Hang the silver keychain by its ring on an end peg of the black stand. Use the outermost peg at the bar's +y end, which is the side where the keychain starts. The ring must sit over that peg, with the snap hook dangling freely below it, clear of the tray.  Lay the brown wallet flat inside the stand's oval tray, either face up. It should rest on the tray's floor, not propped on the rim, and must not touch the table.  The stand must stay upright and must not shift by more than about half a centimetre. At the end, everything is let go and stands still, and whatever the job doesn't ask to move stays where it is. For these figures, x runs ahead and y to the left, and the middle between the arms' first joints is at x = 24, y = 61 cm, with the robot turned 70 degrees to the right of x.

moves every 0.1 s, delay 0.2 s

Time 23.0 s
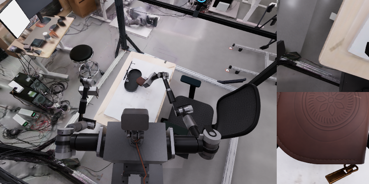C562 R512831457458586529558501582081e577773353 L394810404498600498600502497082e386791338

R447507493502507502500e465491491
R467503494502504501500e479494494
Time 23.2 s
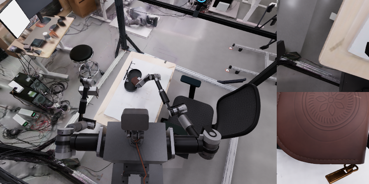C562 R497834458462586534567500574081e566770352 L394810404498600498600502497082e386791338

R487501497e492498498
R498501499
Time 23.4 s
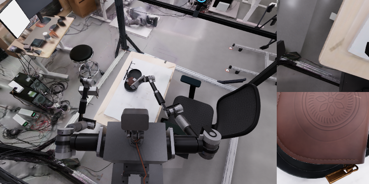C562 R487835457462585537570500571081e559769351 L394810404498600498600502497082e386791338

hold
hold
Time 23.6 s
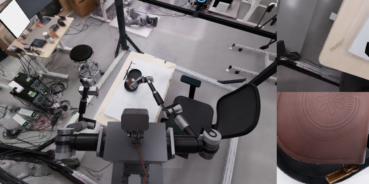C562 R485835456463585538571499571081e558768350 L394810404498600498600502497082e386791338

hold
R500505500
R500511500
R500514500
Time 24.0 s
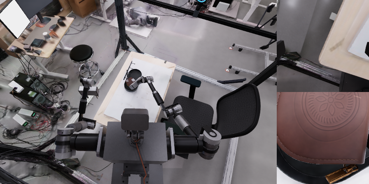C562 R485835457463584538571499571081e558768350 L394810404498600498600502497082e386791338

R500514500
R500514499
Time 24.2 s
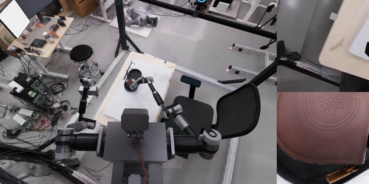C562 R486838457463584539571499570081e558768350 L394810404498600498600502497082e386791338

R500513500
R500511500
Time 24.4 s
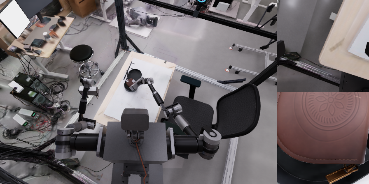C562 R486842457463585539571499570081e558768350 L394810404498600498600502497082e386791338

R499508500
R499506500
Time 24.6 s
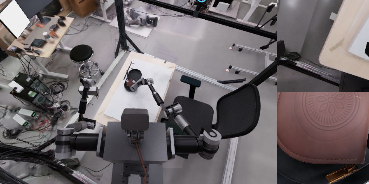C562 R487844457463585539571499570081e558768351 L394810404498600498600502497082e386791338

R500505500
R500503500
